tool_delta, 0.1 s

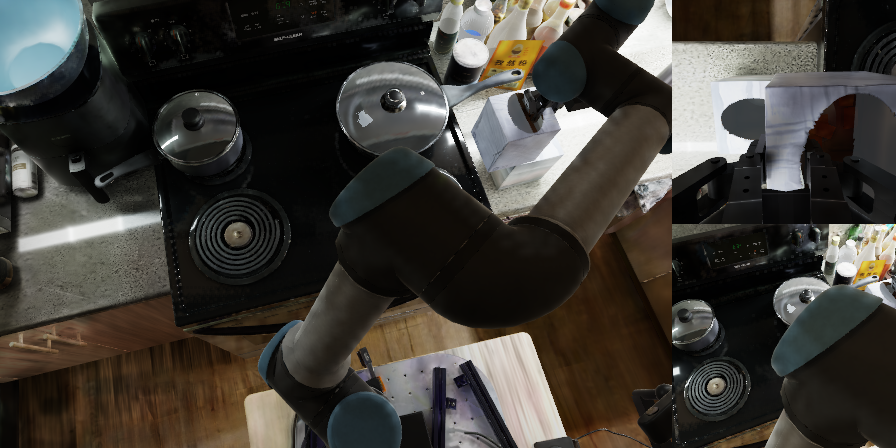R 411 808 536, 0 100 1, -97 0 -25, 23. Camera 1038, 0 94 35, 100 0 0

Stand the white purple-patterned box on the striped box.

R488438502500500500499
